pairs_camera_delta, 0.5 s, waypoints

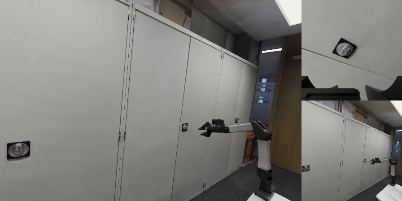R 492 314 1266, -66 15 74, 47 85 25, 62. Camera 619, 10 -99 -8

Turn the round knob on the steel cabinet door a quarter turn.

position x=-63 y=-12 z=+70 rotation rx=-8.9 ry=+7.6 rz=+31.1 grip=-1
